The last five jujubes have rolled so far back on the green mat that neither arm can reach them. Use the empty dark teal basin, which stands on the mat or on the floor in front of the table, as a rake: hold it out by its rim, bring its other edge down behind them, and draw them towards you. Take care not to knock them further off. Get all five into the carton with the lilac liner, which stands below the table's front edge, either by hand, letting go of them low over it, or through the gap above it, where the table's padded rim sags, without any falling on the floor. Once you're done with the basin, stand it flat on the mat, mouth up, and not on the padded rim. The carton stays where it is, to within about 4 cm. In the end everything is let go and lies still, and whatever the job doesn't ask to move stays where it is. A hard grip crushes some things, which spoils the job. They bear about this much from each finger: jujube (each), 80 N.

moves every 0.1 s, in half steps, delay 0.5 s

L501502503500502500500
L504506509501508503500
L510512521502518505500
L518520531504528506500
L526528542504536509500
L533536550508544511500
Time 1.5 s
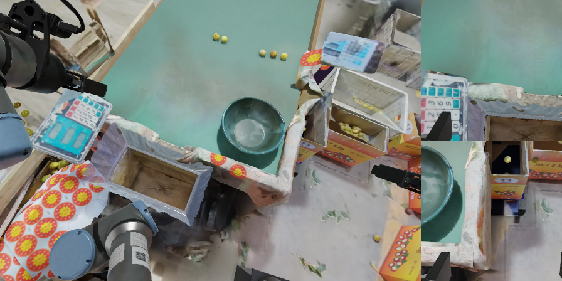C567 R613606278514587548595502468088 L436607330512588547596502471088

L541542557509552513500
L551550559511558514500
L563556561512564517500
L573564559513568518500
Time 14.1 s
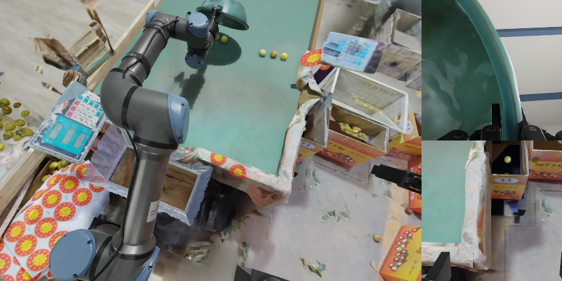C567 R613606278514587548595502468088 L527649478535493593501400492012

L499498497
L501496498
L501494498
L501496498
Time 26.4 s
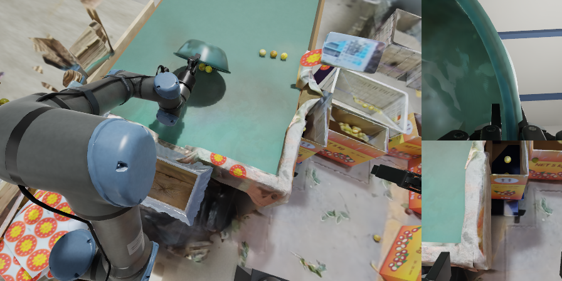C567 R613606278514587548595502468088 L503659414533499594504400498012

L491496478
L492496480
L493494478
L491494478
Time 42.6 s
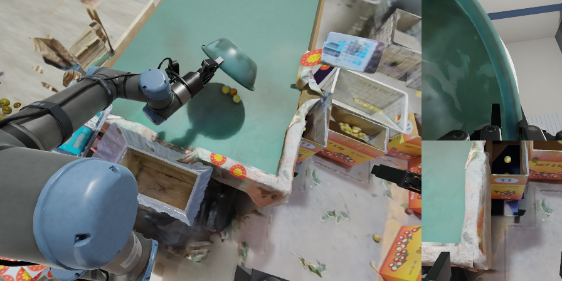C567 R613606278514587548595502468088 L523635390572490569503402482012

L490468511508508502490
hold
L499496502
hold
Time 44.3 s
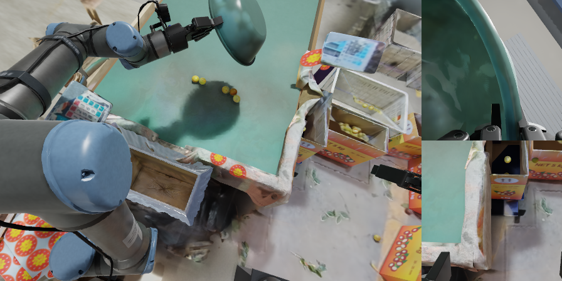C567 R613606278514587548595502468088 L521607398593478531500418443012

L536638523591538546490
L526652542593536547490
L517658564595534548490
L506660586595532548490
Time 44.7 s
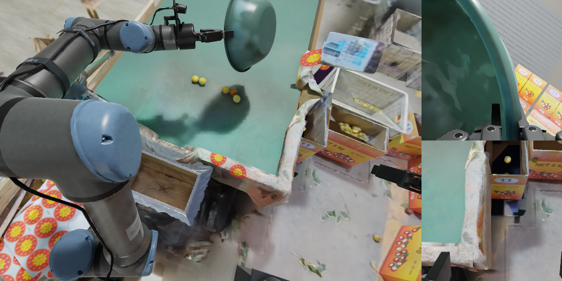C567 R613606278514587548595502468088 L531618396600492503499450414012

L498654605593530547490
L491642619588526547490
L488624626584522547490
L484604629578518544490
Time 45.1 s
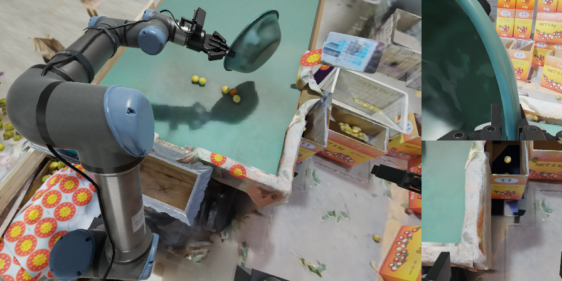C567 R613606278514587548595502468088 L537643401595526485483503401012

L481586625571514541490
L481566616562510536490
L483550599553506532490
L488534581543506526490
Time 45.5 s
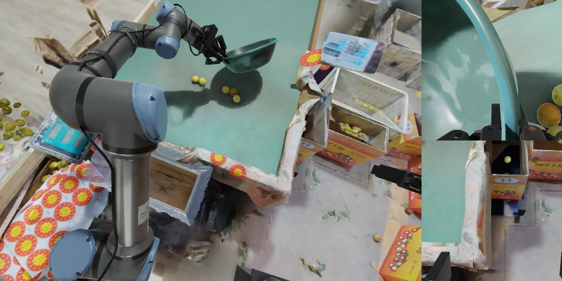C567 R613606278514587548595502468088 L536670420580560494459547422012

L491524558531504518490
L495512536517502511490
L497506514507500504490
L501502503
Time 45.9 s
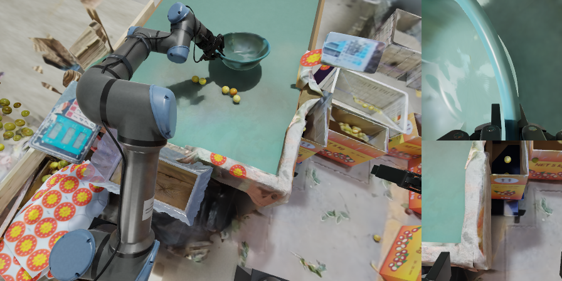C567 R613606278514587548595502468088 L533684443562576519439562452012

hold
hold
hold
hold
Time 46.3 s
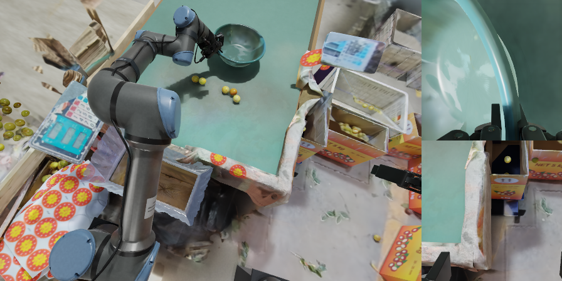C567 R613606278514587548595502468088 L531688453555578532431563464012

L500510500
L500518500
L500526500
L501528498
L501528498
L501528498
L500518500499500502540
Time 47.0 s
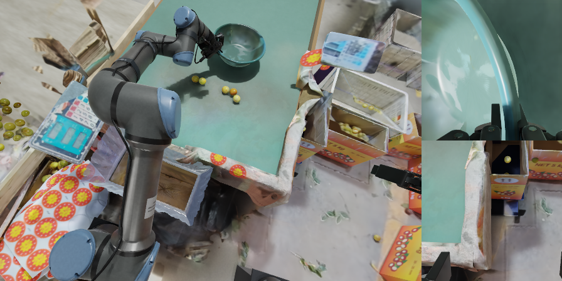C567 R613606278514587548595502468088 L531689453554577532431563465012

L501512498499500502540
L501506498499500502540
L501502498500500500534
L485482490500500500522
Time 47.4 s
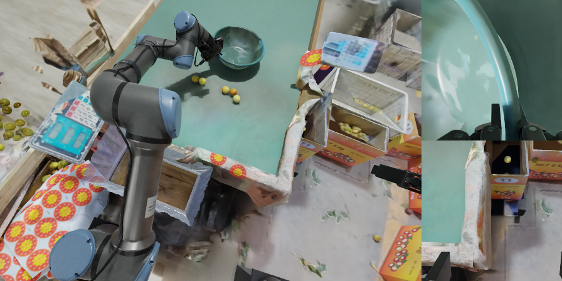C567 R613606278514587548595502468088 L531693453555577532431563465012

L471462483500500500510
L462442478499498502500
L463438481496496503500
L465432480490490511500
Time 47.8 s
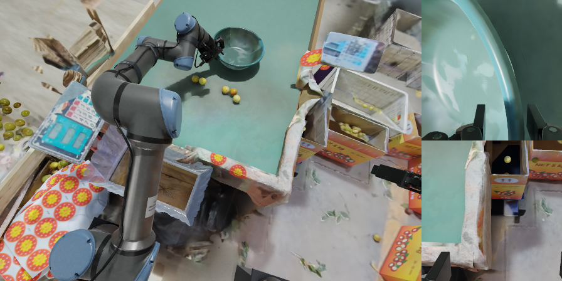C567 R613606278514587548595502468088 L531695453554578532431563465042

L464422482484484514500
L467416481481478520500
L471414483478476520500
L481444488487484513500
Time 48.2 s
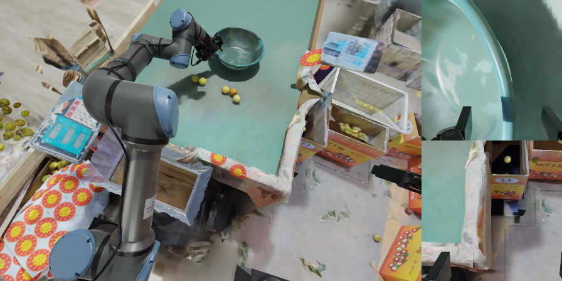C567 R613606278514587548595502468088 L527689450553578532431562464058

L493470496495494506500
L500496500
L499494502
hold
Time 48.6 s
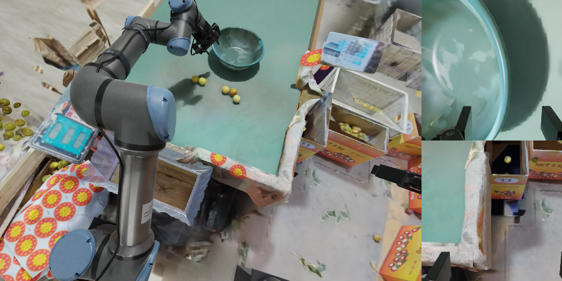C567 R613606278514587548595502468088 L520676446543586528430551451058

hold
hold
L505508491495498497500
L518534469481490493500
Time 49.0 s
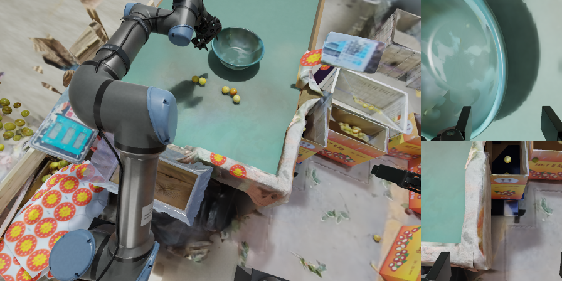C567 R613606278514587548595502468088 L519671445537589526430546445058

L537566436462478487500
L552596405445470485500
L560608387433464486500
L559604380429462489500
L552590385434462493500
L541570402445468497500
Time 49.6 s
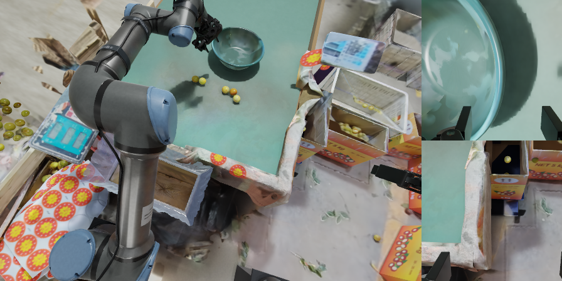C567 R613606278514587548595502468088 L520674442539590522433544440058

L526546435464478500500
L514522469482490500500
L505508491
L501504498
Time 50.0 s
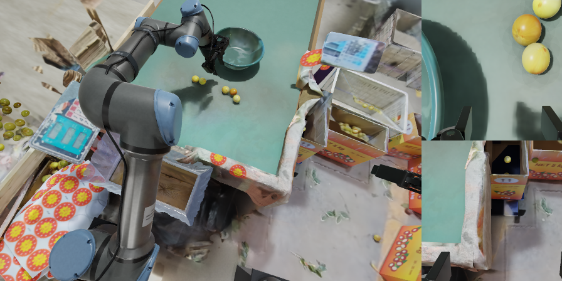C567 R613606278514587548595502468088 L530691422544589495453518414058

hold
hold
hold
hold
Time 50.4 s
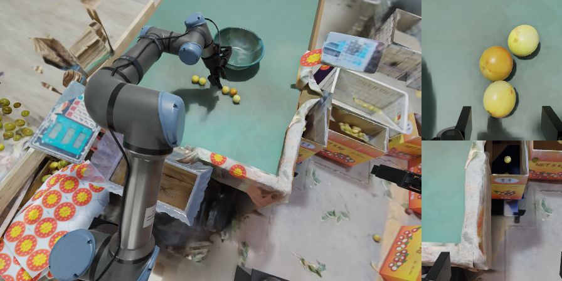C567 R613606278514587548595502468088 L535698411546587482464500407058

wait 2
L504510500
L510522498
L510520498
L511520496
L513524497
L511520496
L511522496
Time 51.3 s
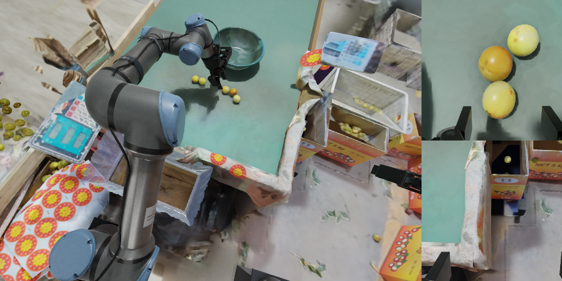C567 R613606278514587548595502468088 L535700411547587481464499407058

L511522496
L510520498
L509520496500500500460
L511524496500500500460
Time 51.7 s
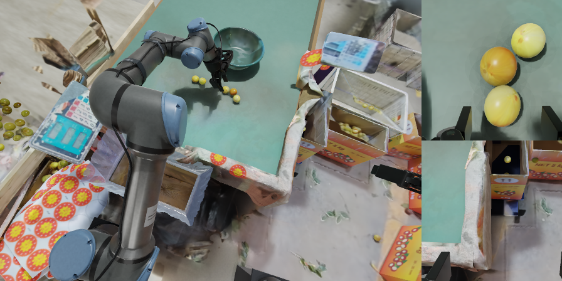C567 R613606278514587548595502468088 L537704411547587481464500407058

L511520496500500500460
L505510498500500500460
L501504498500500500467
L501504498500500500467
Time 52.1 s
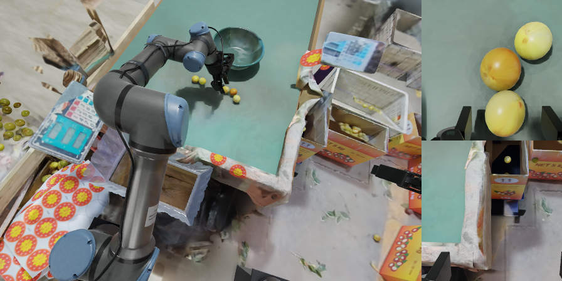C567 R613606278514587548595502468088 L539707411547587482464500407058

L499504497499500502467
L494466490
L489428481
L476410459502496505490
